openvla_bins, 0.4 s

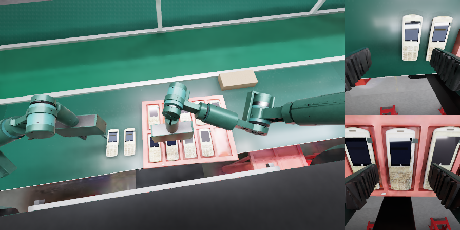R 0 112 728, 1 40 92, 99 -10 4, 65. L -323 87 686, 1 40 92, 100 -7 3, 80. Base. Head -8 66. Camera 800, 0 -40 -91

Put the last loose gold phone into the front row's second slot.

137 95 92 127 128 129 255 128 128 128 128 128 128 255 128 128 128 128 128
